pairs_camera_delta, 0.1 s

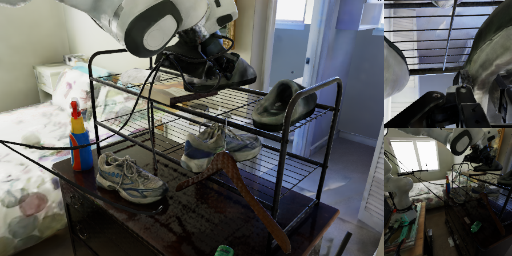R 82 -136 763, 42 40 81, -77 -32 56, 21. Camera 576, 0 -92 -38

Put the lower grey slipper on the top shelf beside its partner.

position x=+37 y=+27 z=+25 rotation rx=+0.6 ry=-0.9 rz=-0.7 grip=-21
